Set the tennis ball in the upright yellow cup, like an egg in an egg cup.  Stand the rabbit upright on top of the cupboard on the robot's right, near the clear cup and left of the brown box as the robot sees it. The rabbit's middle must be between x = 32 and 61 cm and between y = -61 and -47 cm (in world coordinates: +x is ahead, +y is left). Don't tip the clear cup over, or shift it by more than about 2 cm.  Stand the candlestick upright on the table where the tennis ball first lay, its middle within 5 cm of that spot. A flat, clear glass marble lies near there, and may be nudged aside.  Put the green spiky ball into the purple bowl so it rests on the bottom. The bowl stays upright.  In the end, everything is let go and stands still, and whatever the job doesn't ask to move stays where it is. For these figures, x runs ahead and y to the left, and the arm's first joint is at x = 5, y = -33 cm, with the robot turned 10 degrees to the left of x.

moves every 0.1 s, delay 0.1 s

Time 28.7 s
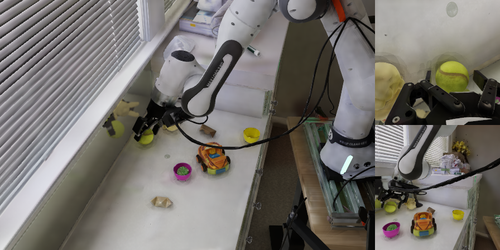C540 R462734508461592497437471428079e574604507

R498501502502500501460
R498501501502500501460
R499501501501500501460
R500501500500500501460
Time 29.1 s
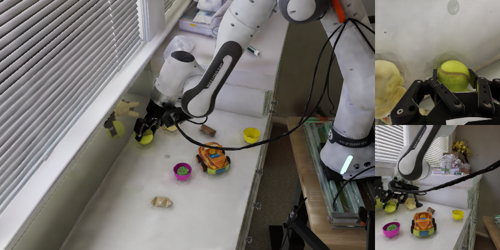C540 R462734509460592499438472427062e574604506

R500501500500501500460
hold
hold
hold
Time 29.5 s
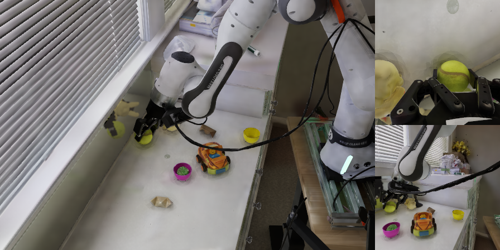C540 R461734509459591499438472427062e574604506

hold
R509492499
R516482498
R532470497500500497490
R547458496500501495490
R557454497499502492490
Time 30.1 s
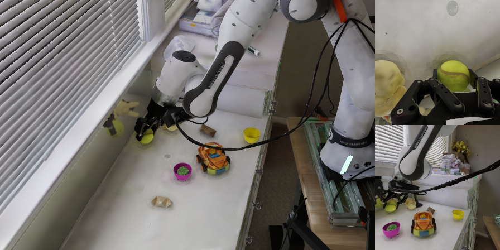C540 R464731509460592499438472427062e577600505

R563454497499503490490
R564459498499503489490
R565466498499503488490
R566471497498503488490
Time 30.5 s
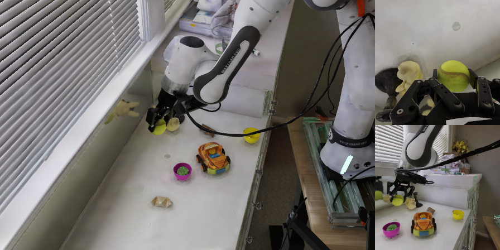C540 R478721509469595501434479428062e588591503

R565475497498503489490
R565478497498503489490
R565481497498503489490
R565483497498503490490
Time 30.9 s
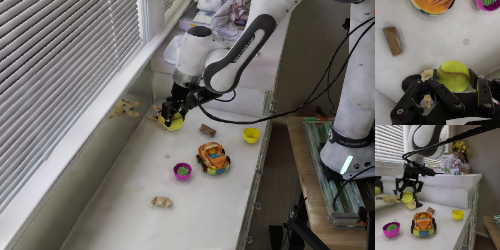C540 R493717510480598501429486431062e599585500

R564485497498503490490
R565487497498502490490
R564488497498502490490
R564490498498502490490
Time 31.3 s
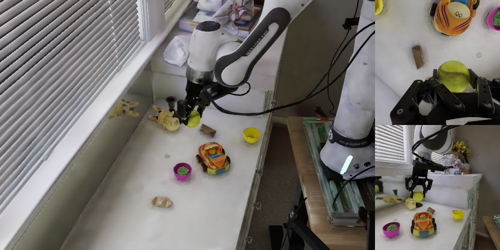C540 R508716510490599501426493433062e608582498

R564491498498502490490
R563492498498503490490
R563493498498503490490
R563494498498503490490
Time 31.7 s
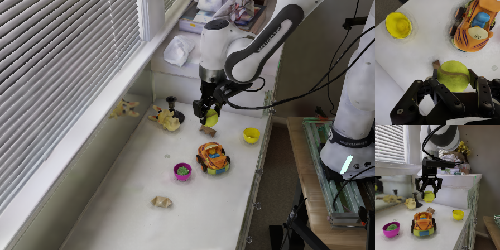C540 R523715511501600500424501435062e616579495

R562495498498503491490
R561497498498503491490
R561499498498503491490
R558500497498503491490
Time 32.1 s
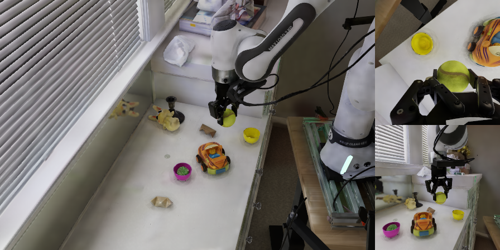C540 R538717511511599500423509437062e623578493

R544498497498503494490
R538501497498502495490
R534503498498502496490
R532505498498502496490
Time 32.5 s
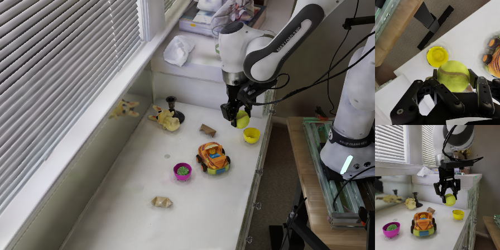C540 R548718511517598499422513438062e627578492

R530505498499502497490
R524502498
R518502498
R513503498
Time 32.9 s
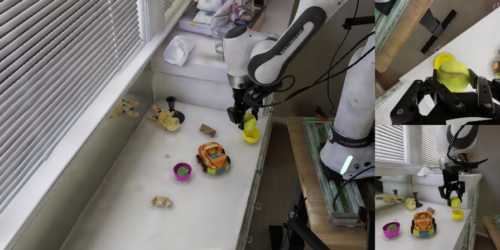C540 R554721511521598498422515439062e627578492

R511504499
R509506499499501500490
R509507500
R508509500
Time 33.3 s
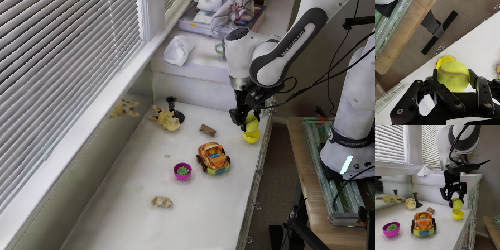C540 R555723511521598498422516439062e627578492

R506508500
R505506500
R505503500
R505501500
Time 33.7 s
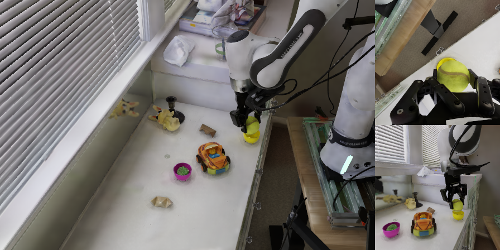C540 R556724511521598498422516439062e626578493

R504501500
R504500499
R503500499
R502499498
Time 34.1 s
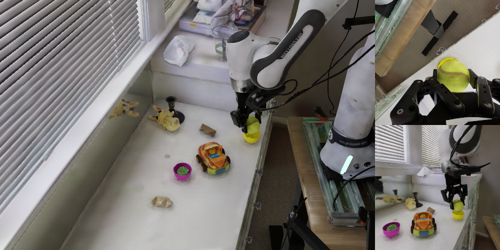C540 R557725511521598497421516440062e626578493

R501498498
R500498498
R500497498
R500498499
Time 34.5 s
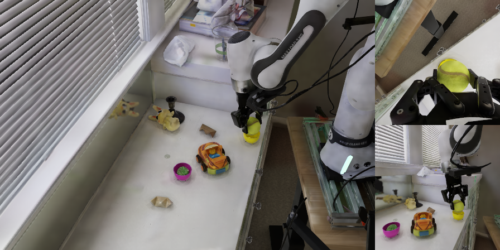C540 R557725511521598497421515440062e626578492

hold
hold
hold
hold
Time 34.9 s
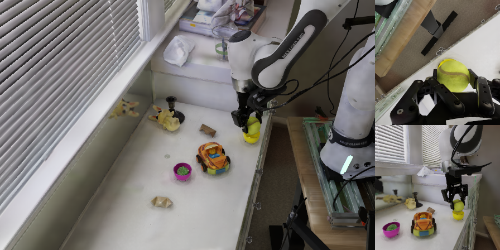C540 R557724511521598497422515440062e627578492

hold
R501506500
R502511501
R502514501
R502516502
R500514501
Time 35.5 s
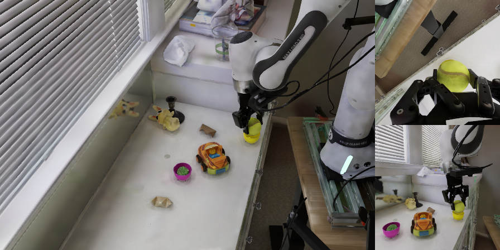C540 R558726511520598497421514440062e626578492

R499512501
R498509501
R497508501
R497506502501499500526
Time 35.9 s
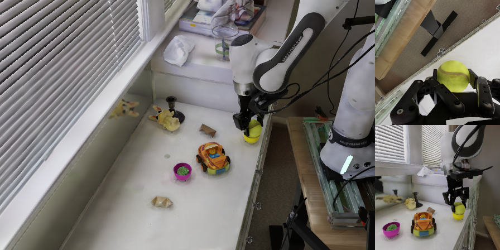C540 R558728511520598497421514440062e625578493

R497505502501499500526
R498505502501499499526
R498505502501499499519
R494491502501499499510
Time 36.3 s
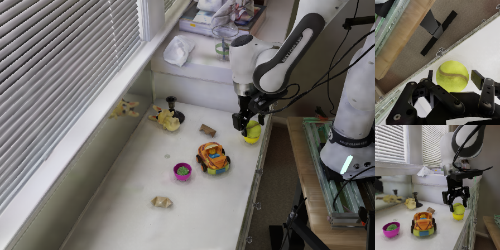C540 R558728511520598497421514440087e624578493

R490477504
R478462507503500501500
R470450511504499503500
R464453514508499507481
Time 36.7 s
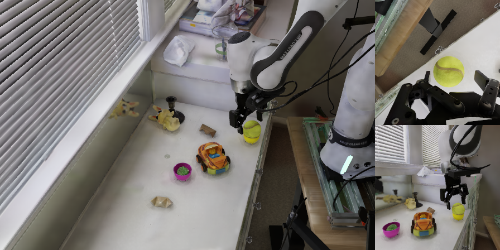C540 R553723512518598498422513439088e626578492

R461460517510499509481
R465470517511500509485
R463480518511501509495
R459486519512501510500
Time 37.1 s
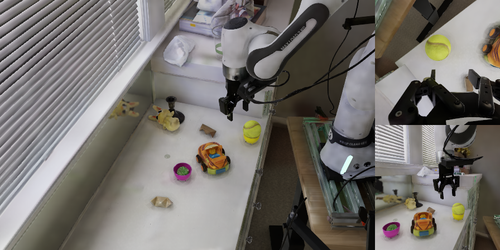C540 R541713517508599508422511439069e629578490

R457490519512501511500
R453492519511501511500
R451494518511501511500
R451494518510502511500
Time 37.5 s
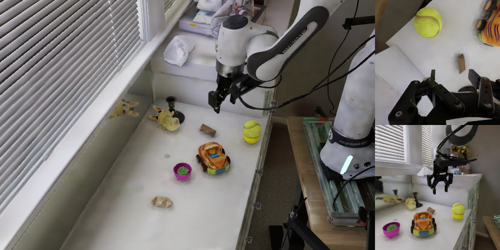C540 R529710523495598520421509439069e626578491

R450493517510502511500
R449492516510501511500
R449492516510501511500
R448494516510501512500
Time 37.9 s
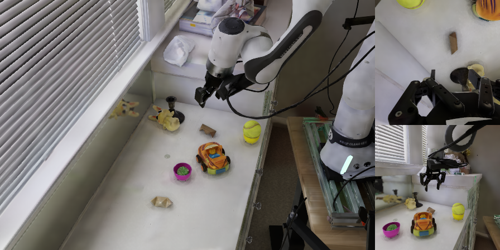C540 R516707528484594531421507439069e620579493

R447496517510501512500
R448499517509501512500
R451504517508502511500
R455507517507502510500
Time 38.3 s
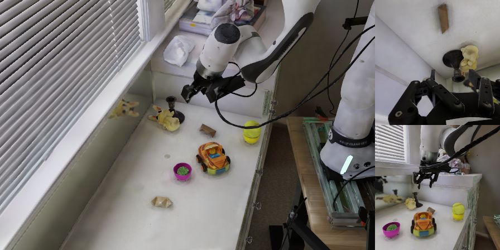C540 R503706533473587540421504439069e612580498

R461509515505502509500
R466508513504501508500
R473506511503501506500
R478505510502501505500
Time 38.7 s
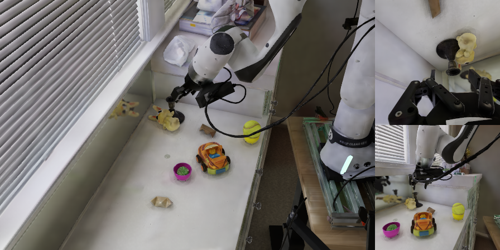C540 R495709536467583545421502438069e605583503

R481504509502502504500
R483503509501502503500
R484503509501502503500
R485502509502501502500
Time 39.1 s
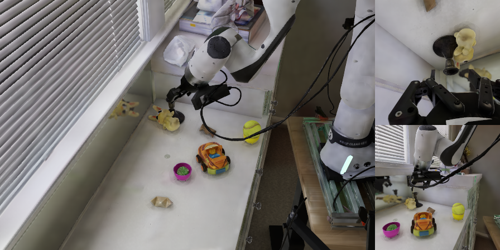C540 R492711537466582545421501439069e602585505

R485503509502501502500
R486502508502501502500
R488501507502502502500
R491499506502502502500
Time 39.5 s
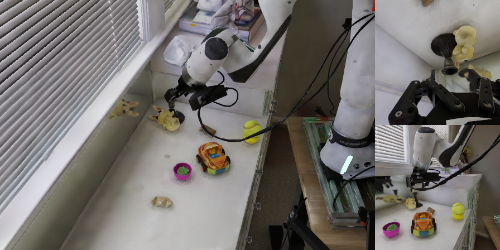C540 R490713538465582545421501438069e600586507

R492498506502502502500
R493497505502502502500
R494497505502502502500
R495498504
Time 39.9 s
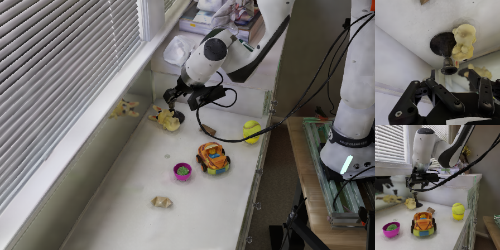C540 R488712539465582546421500439069e599586507

R497499503
R498500501
R500500501
hold
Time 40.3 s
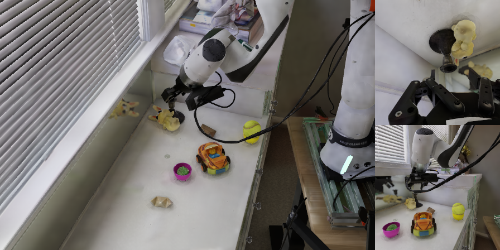C540 R487712539464581547420500440069e598586507

hold
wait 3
R499505503
R497511506
R496511506
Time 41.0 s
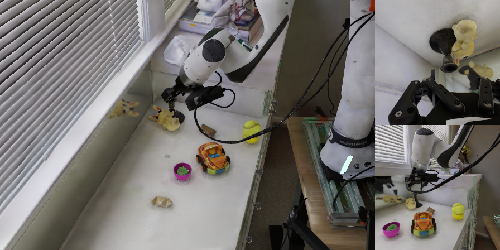C540 R488713540465580548420501440069e597587508

R495513507
R493513506
R493511506
R493510505
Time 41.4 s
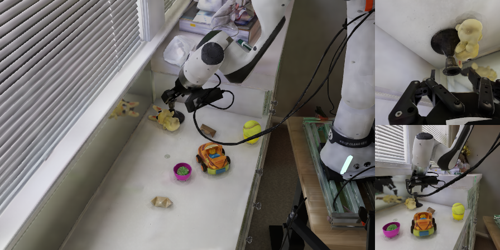C540 R487716542465580548420501440069e595588509

R494509504
R494508503
R495507502
R495506502
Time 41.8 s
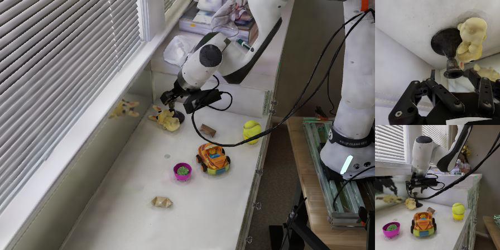C540 R486719544465580548420501440069e593590511

R495505501
R496504500
R496503500
R497502499
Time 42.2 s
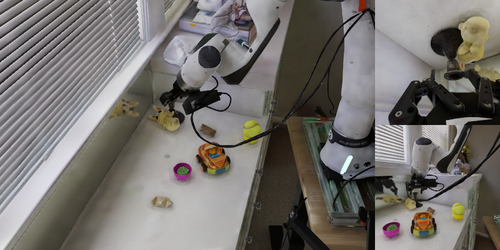C540 R485720545465580548420501440069e592591512

R497501499
R498501499
R498501499499499500460
R498501499499499500460
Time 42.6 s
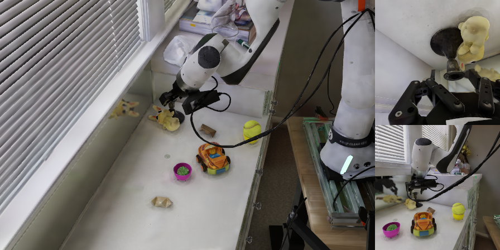C540 R485720545465580548420501440066e592591512

R498501499499499500460
R499501498499499500460
R499501499499499500460
R500501499499499500460
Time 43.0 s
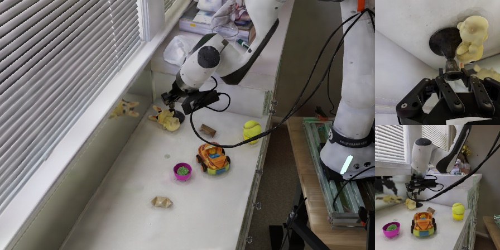C540 R485720545465581548420501440040e591591512

R500501499499499500460
R500501499499500500460
hold
hold
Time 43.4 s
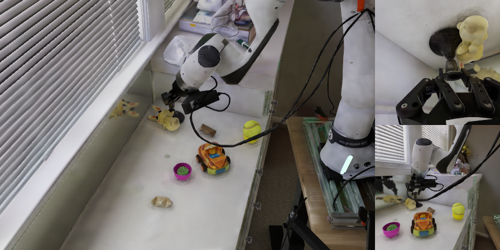C540 R485720545464581547420500440040e592591512

hold
R501490494
R501480490
R499467481500498499490
R497454473501496500490
R492453467502495500490
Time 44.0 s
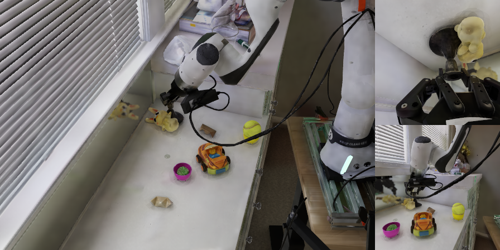C540 R482717540464582544422499438040e593590510

R490458463503495500490
R496471472503497499490
R494483473503497499490
R490491472503497498490
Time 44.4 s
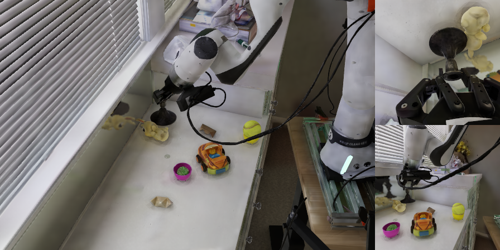C540 R477708529459581542426498432040e595588506

R487494473503497498490
R485502470503497498490
R485508471502497499490
R488511477502498499490
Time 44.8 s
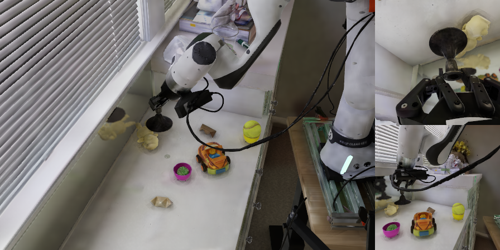C540 R473708519457581540430499428040e593588505

R490516484
R493522489502500499490
R495527491
R498528492
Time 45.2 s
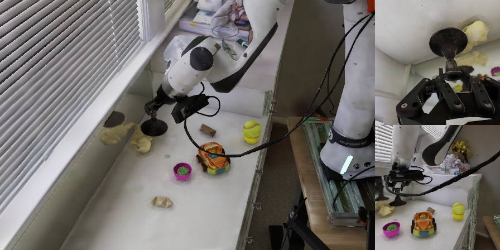C540 R470708516455580540433499426040e591589504

R499531494500502497490
R501535495499502497490
R501537495499502496490
R502539496498502496490
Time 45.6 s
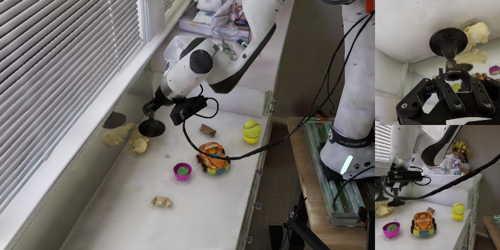C540 R468708515453578541433499426040e590590504

R503542496498502496490
R503545496498502495490
R505546496498502495490
R506546496498502495490
